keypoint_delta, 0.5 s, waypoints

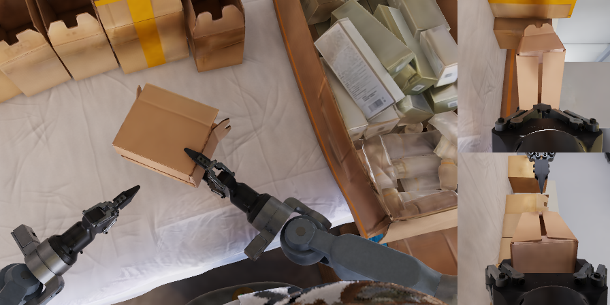R -85 901 310, -80 0 60, 0 -100 0, 85. L -190 901 241, 74 0 67, 0 -100 0, 0. Camera 1071, 0 94 33, 100 0 0

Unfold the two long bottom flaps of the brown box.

R499500499499486497499517498 L508501507499500501499500501
